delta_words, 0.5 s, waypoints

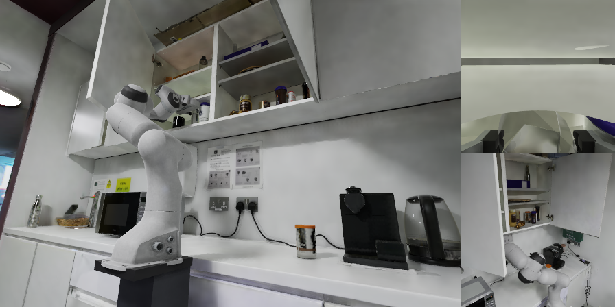R -265 -645 1389, 62 15 77, 78 1 -62, 57. Camera 158, -1 -25 97, 100 -3 0

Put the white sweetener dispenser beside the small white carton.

R left 20 up 24 near 68 tipnear 1 cw 2 tipright 2 close 1
